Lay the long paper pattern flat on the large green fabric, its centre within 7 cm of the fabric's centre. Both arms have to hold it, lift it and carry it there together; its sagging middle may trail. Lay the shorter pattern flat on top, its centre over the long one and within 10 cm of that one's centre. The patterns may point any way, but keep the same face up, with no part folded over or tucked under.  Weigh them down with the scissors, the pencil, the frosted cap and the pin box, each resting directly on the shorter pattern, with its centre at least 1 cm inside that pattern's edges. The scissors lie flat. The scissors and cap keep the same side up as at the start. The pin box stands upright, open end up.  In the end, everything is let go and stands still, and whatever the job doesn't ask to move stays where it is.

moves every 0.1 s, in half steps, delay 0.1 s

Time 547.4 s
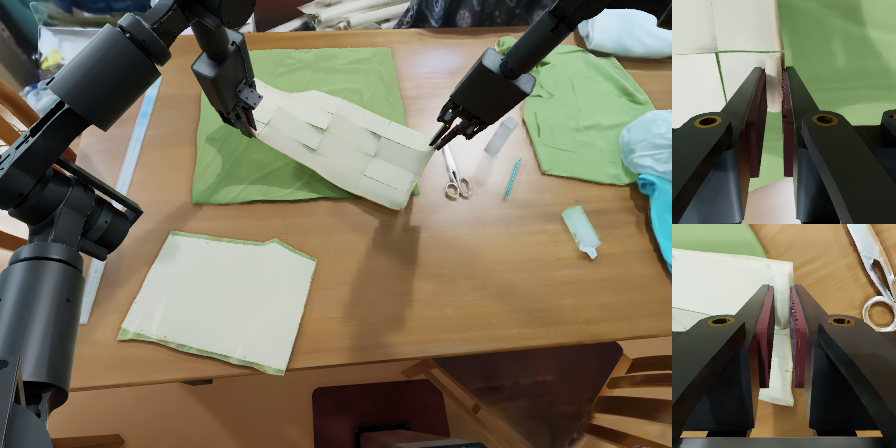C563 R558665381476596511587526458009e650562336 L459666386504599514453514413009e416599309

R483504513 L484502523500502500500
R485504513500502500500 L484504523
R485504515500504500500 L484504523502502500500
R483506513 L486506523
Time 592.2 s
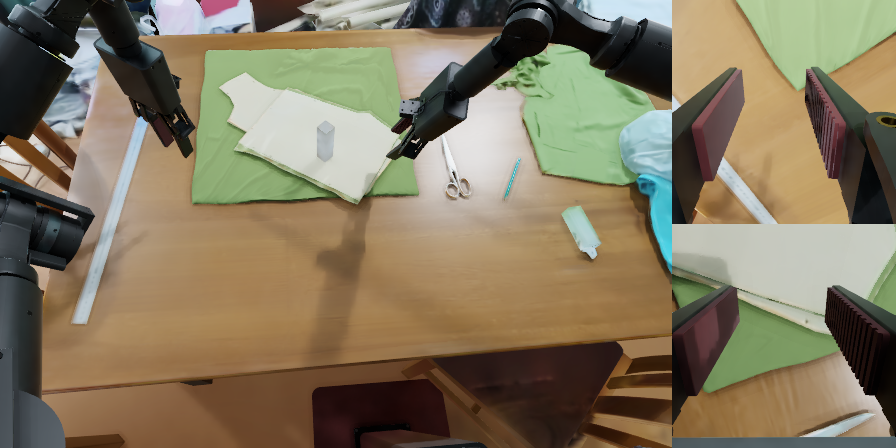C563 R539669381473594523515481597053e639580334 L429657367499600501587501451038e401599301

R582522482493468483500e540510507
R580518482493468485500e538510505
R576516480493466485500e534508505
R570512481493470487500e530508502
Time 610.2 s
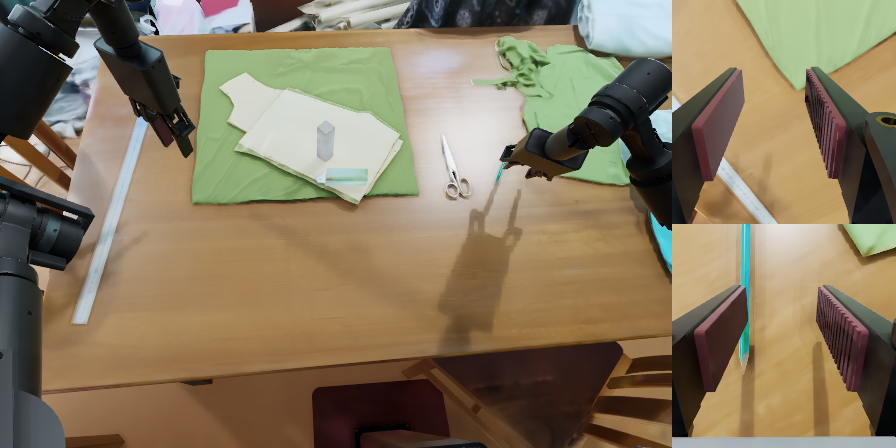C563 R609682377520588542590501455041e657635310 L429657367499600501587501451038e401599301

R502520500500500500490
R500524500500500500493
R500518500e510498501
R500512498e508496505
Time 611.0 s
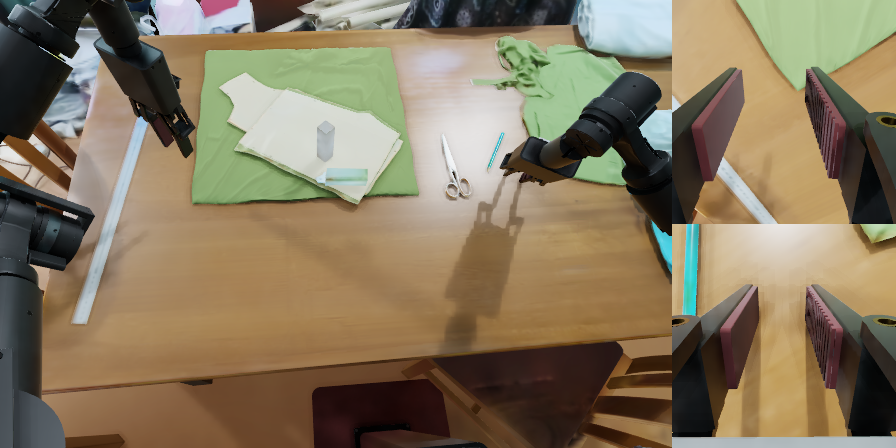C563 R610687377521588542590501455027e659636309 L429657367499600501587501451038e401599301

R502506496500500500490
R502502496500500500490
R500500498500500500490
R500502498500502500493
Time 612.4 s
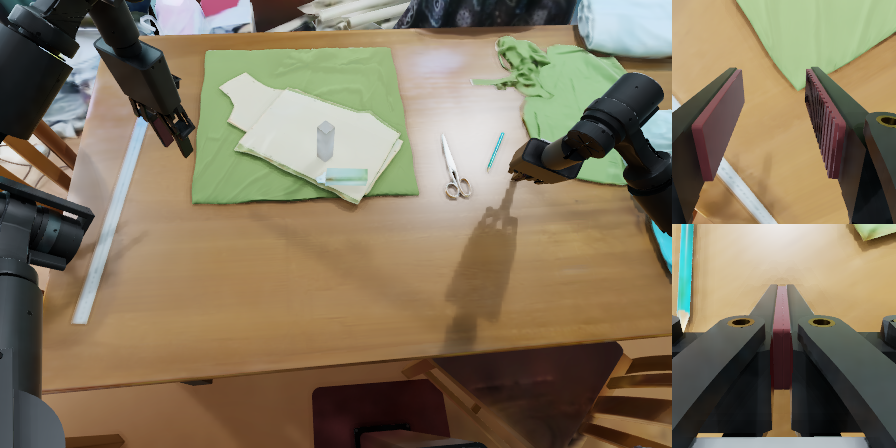C563 R610686376521588542590500456000e659636309 L429657367499600501587501451038e401599301

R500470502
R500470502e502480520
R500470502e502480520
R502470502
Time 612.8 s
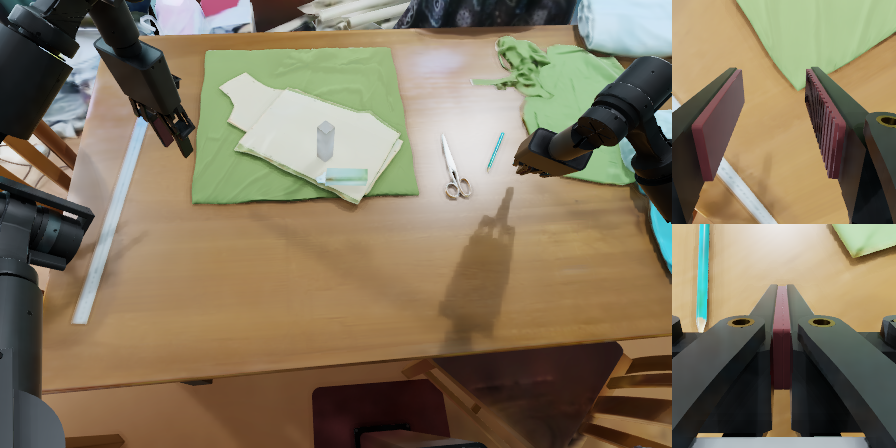C563 R610679376521588542589500455000e659633312 L429657367499600501587501451038e401599301

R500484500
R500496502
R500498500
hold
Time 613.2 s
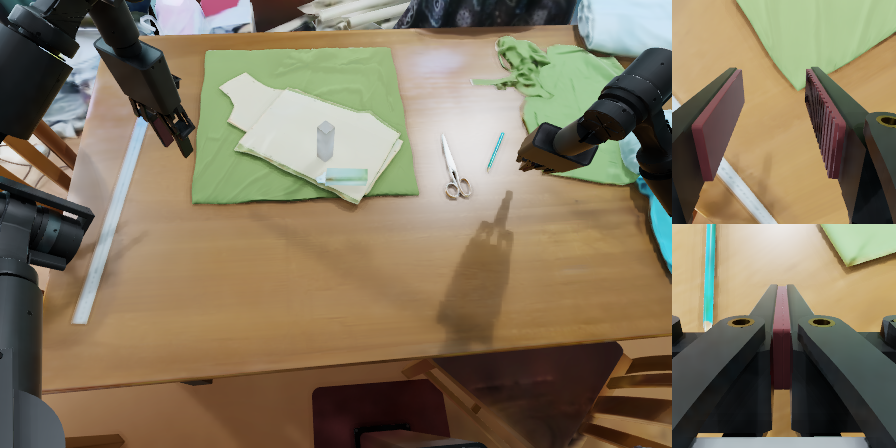C563 R610677376521588542590500455000e658631314 L429657367499600501587501451038e401599301

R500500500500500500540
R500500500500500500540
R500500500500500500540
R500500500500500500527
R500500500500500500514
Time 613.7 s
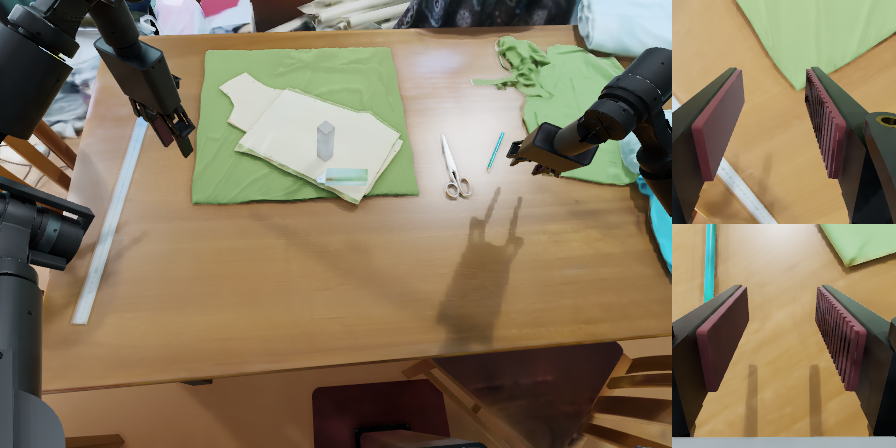C563 R610677376521588542590500455045e658631314 L429657367499600501587501451038e401599301

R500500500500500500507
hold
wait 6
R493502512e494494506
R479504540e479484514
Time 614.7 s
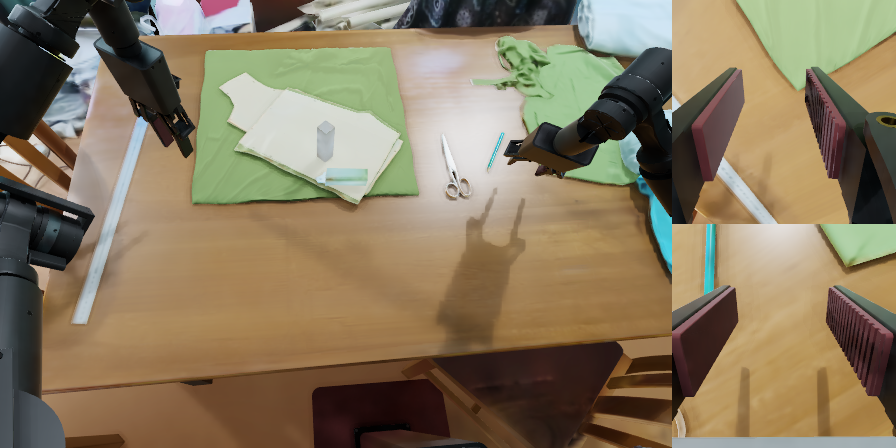C563 R610677376521588542589500455054e658631314 L429657367499600501587501451038e401599301

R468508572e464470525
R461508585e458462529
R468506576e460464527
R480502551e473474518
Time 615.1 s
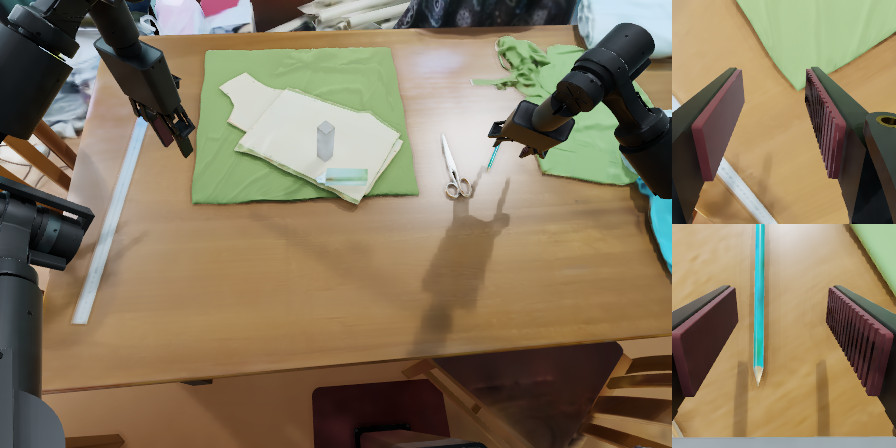C563 R604678391521588542589500455054e652626318 L429657367499600501587501451038e401599301

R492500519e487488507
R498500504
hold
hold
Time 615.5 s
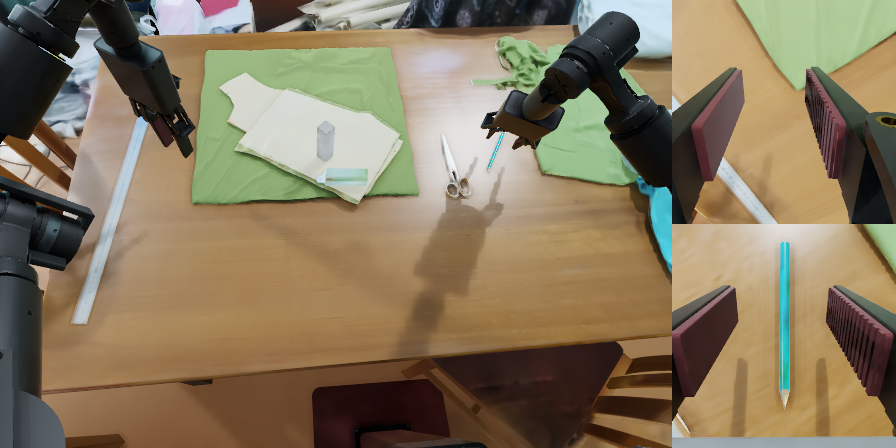C563 R602678395521588542589500455054e649623320 L429657367499600501587501451038e401599301

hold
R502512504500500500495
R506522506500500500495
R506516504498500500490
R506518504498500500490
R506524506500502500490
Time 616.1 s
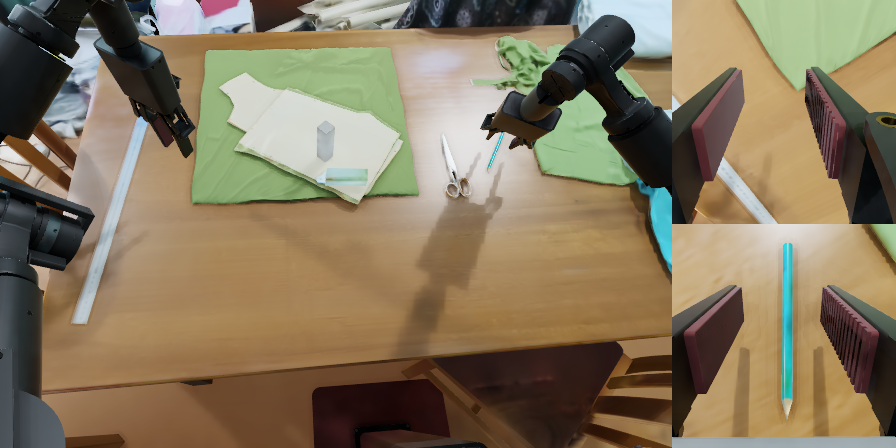C563 R602681397521588542589500455045e649624320 L429657367499600501587501451038e401599301

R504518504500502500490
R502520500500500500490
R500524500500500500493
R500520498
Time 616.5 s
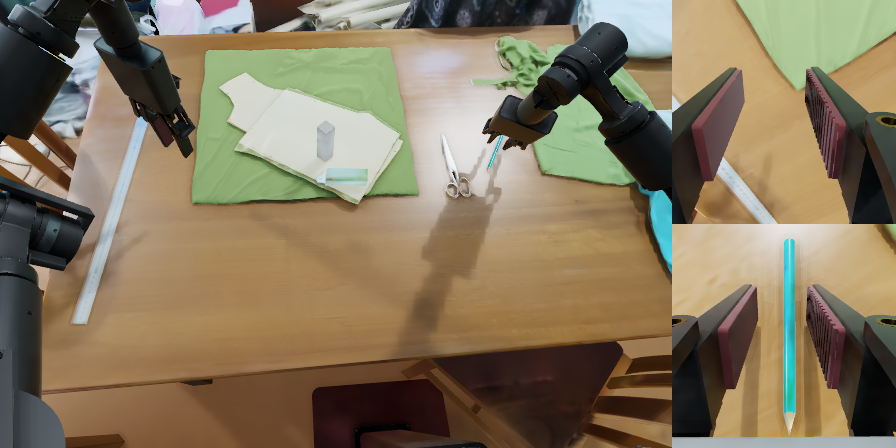C563 R603685398521588542589500455029e650625319 L429657367499600501587501451038e401599301

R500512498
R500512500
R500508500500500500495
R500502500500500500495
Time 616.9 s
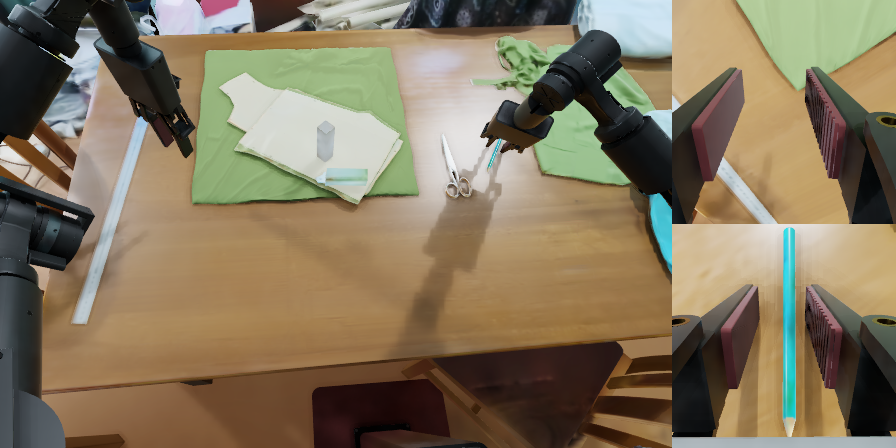C563 R603687397521588542589500455029e650626318 L429657367499600501587501451038e401599301

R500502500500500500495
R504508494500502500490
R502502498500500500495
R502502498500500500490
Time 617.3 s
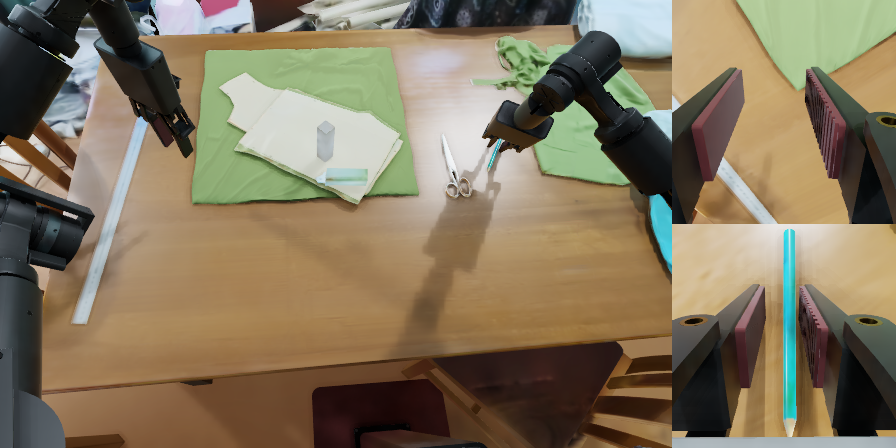C563 R603687397521588543589500455018e650626318 L429657367499600501587501451038e401599301

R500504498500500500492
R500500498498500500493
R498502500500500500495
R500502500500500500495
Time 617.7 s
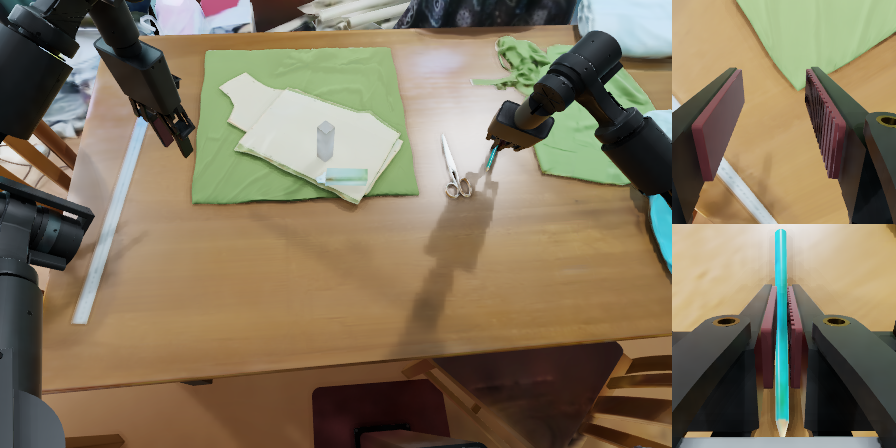C563 R603687397521588542589500455006e650626318 L429657367499600501587501451038e401599301

R500502498500500500495
R500500498500500500495
R500490500500500500505
R500480500
R500472500
R500470500
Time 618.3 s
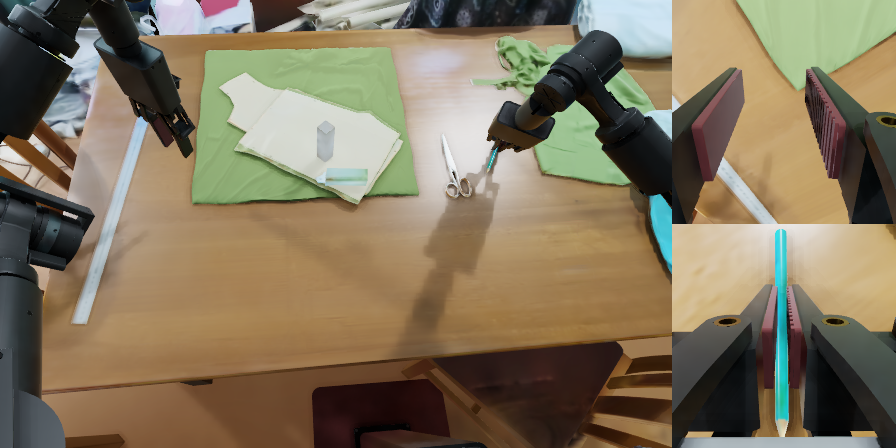C563 R603686396522588542589500455005e650625318 L429657367499600501587501451038e401599301

R500470502
R500470502
R500470502
R500470502
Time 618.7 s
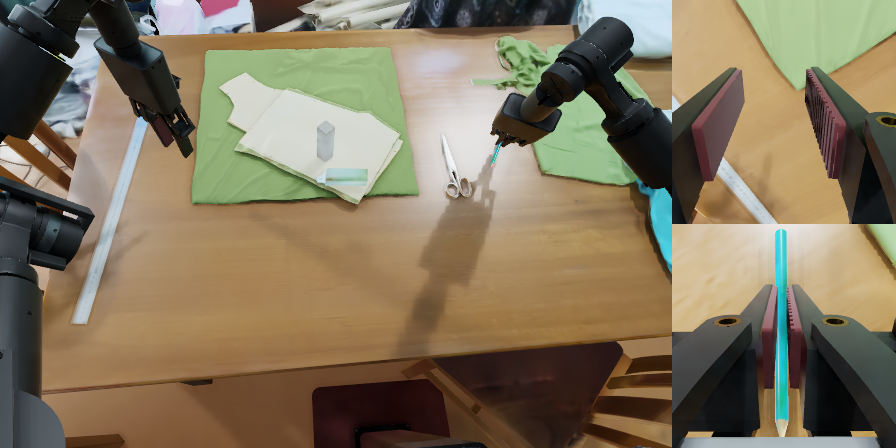C563 R603681396522588542589499455005e650624320 L429657367499600501587501451038e401599301

R500482502
R500492502
hold
hold
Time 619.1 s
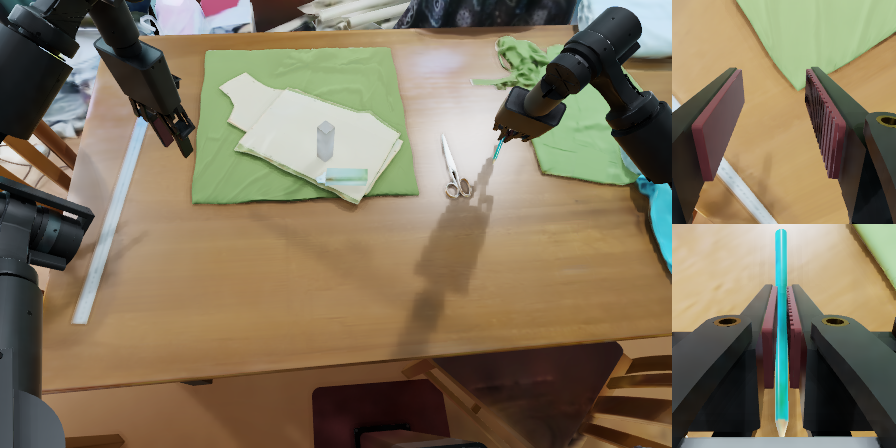C563 R603678396522588542589499455005e649622321 L429657367499600501587501451038e401599301

R488502501498496500500e496498502
R452506504496482502500e482492503
R405510505494466502500e463484505
R361512503492452503500e445472508
R330510499492442503500e433464507
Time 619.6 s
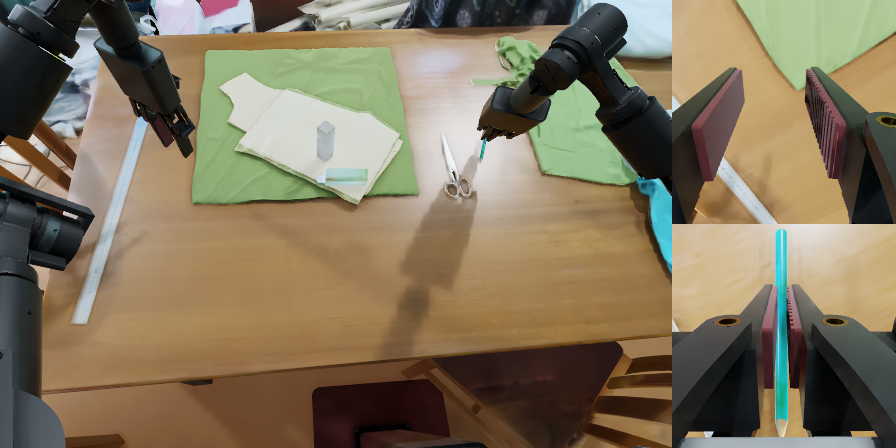C563 R589679397513590542596499473005e644619322 L429657367499600501587501451038e401599301

R312504489494438506500e425458504
R307498481498434506500e424454500
R311492475502436504500e424450496
R325486474506442504500e424446492
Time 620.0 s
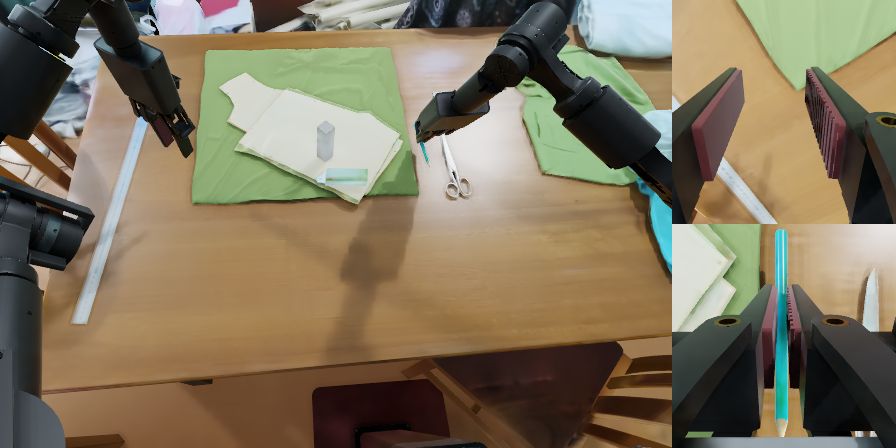C563 R551680395491592539598501521006e629611322 L429657367499600501587501451038e401599301

R348480474508448503500e435450489
R377480476508458503500e445456488
R409482481508470503500e461468489
R449488490506484500500e476480494
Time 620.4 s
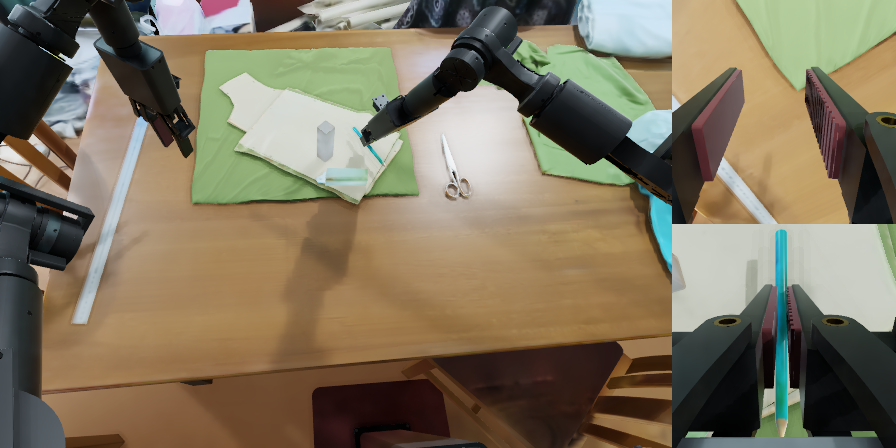C563 R521677390475589538584501555006e616602320 L429657367499600501587501451038e401599301

R482494497502494500500e490492497
R496498500
hold
hold
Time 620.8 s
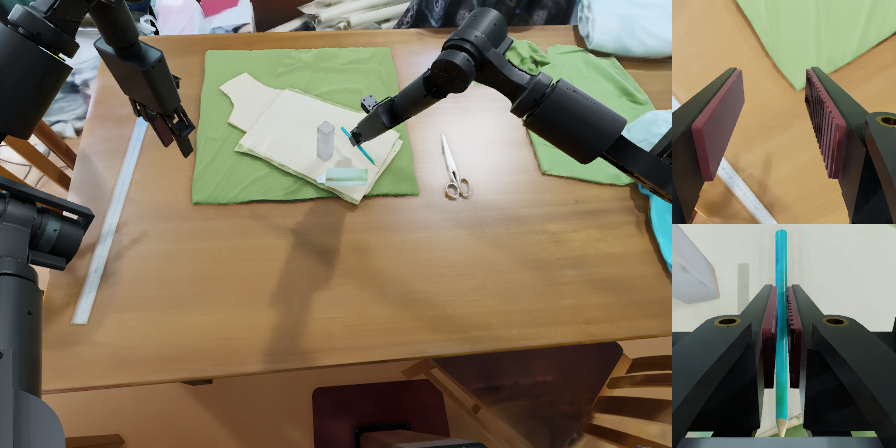C563 R517676390473588538581499559006e614599319 L429657367499600501587501451038e401599301

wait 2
R500518500e500508496
R500552500e497520490
R500560498e497520488
R502536496e498512494
R502510498
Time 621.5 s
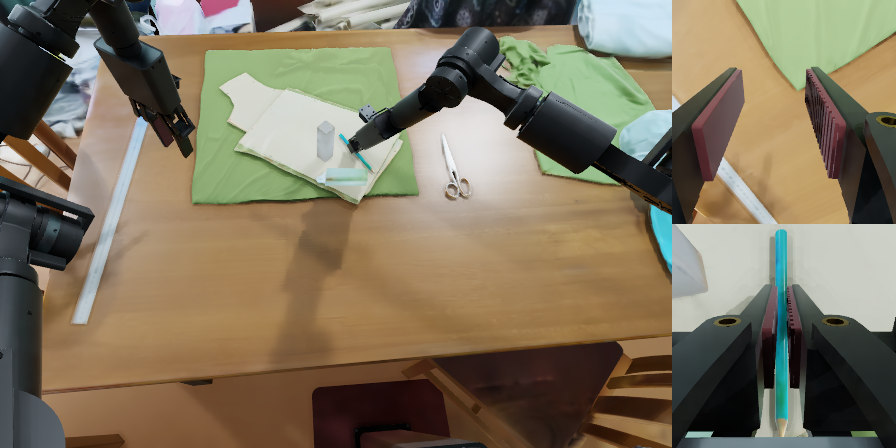C563 R516683390472588538581500559006e613602318 L429657367499600501587501451038e401599301

hold
hold
hold
R500500500500500500515
R500500500500500500515
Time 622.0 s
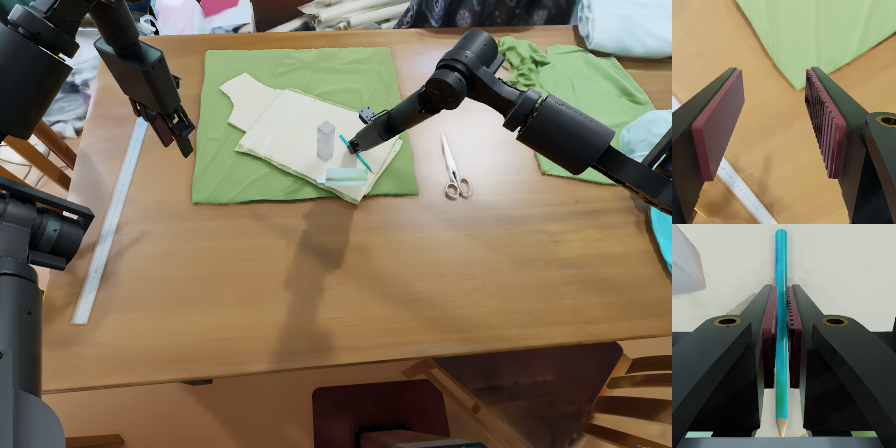C563 R516684390472588538581500559007e613602318 L429657367499600501587501451038e401599301

R500500500500500500512
hold
hold
hold
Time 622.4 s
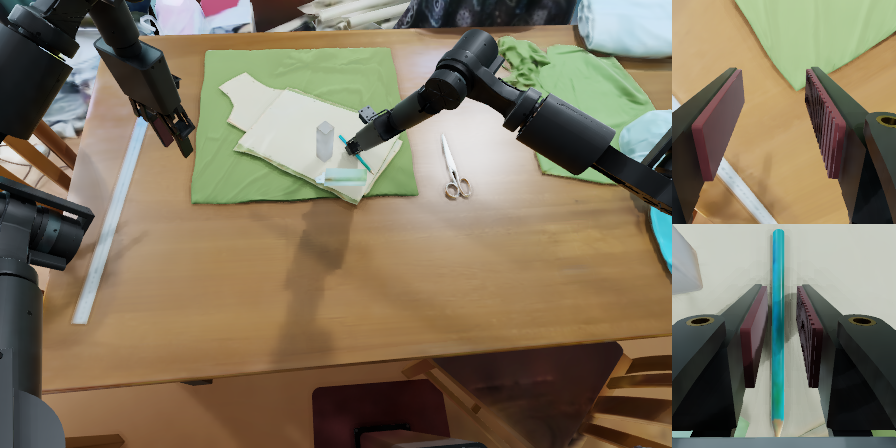C563 R516684390472588538581500559018e613602318 L429657367499600501587501451038e401599301

hold
R500488500
R498476500
R500472500
R500470502500500500538
R500470502500500500538
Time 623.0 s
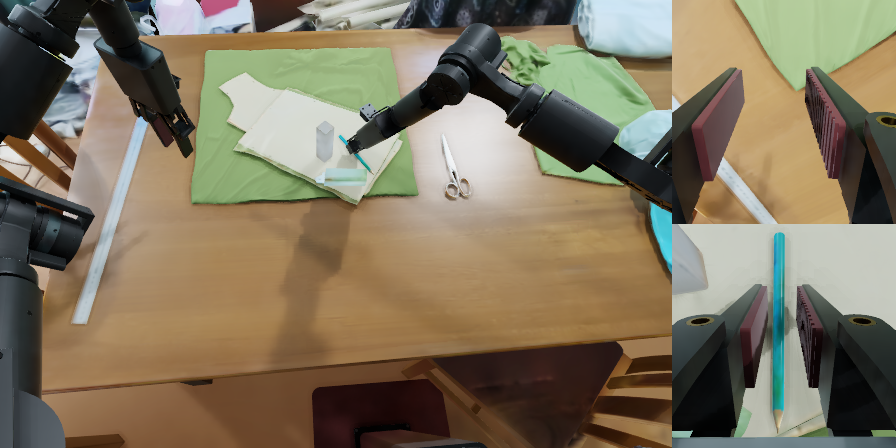C563 R517681389473588538581500559023e614601318 L429657367499600501587501451038e401599301

R500470500500500500527
R500484500500500500508
R500496502
hold
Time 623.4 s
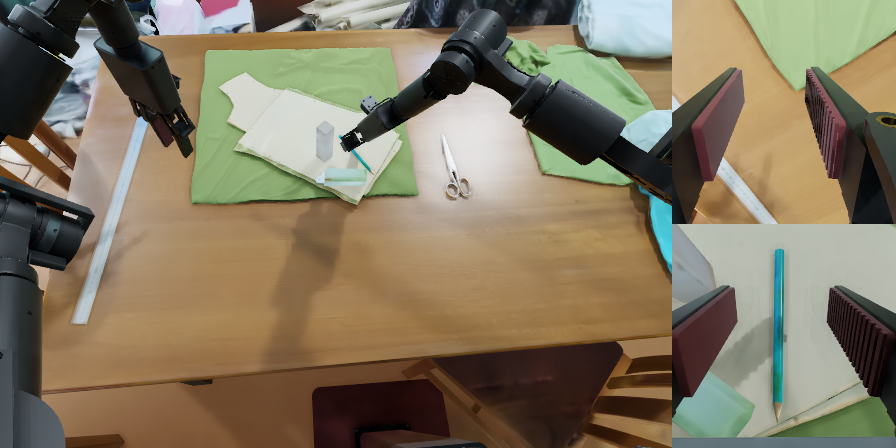C563 R517676390473588538580499560055e614600319 L429657367499600501587501451038e401599301

hold
R506498502500502500500e506504502
R519494510502508502500e519508510
R537490519504514502500e537514517
R558488527506516502500e550518522
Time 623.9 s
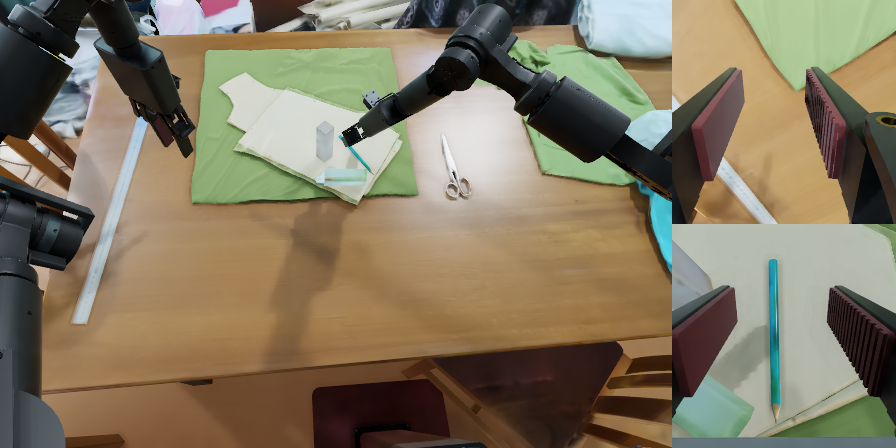C563 R518673391473587540583501556055e617600321 L429657367499600501587501451038e401599301

R574490524508520503500e566522525
R589492517508522501500e576522524
R598498506508522501500e585522523
R605504492508524501500e591520519
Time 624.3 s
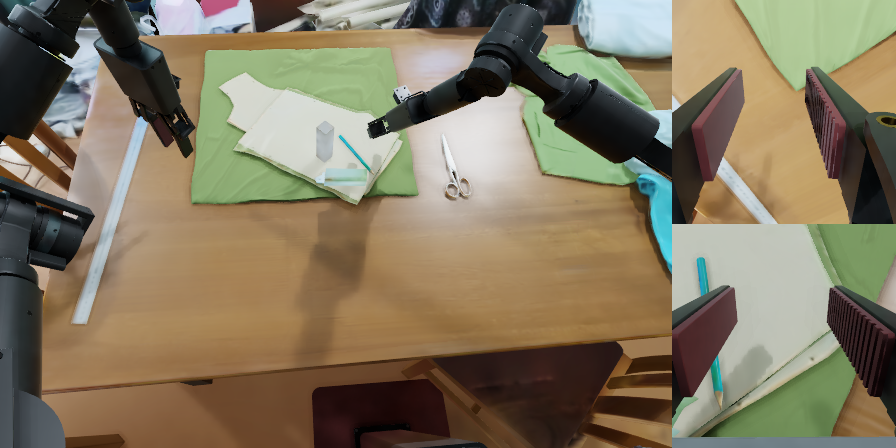C563 R534672395478585548591501541055e630604325 L429657367499600501587501451038e401599301

R610510478508522501500e593518515
R609514468508518501500e593516511
R605520460506516498500e588510507
R596520457504514498500e576506504
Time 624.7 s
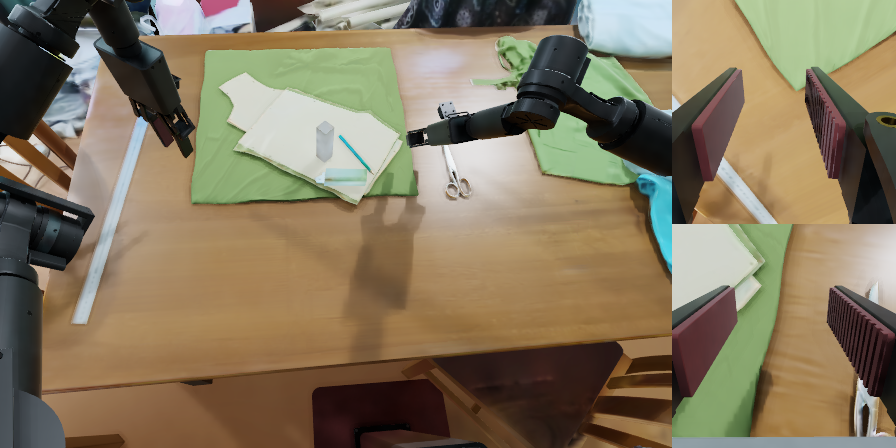C563 R556674389485582555597501525055e648608328 L429657367499600501587501451038e401599301

R581516460504512500500e564504501
R563514467504508500500e550502500
R538508479e528500498
R515504493e510500499
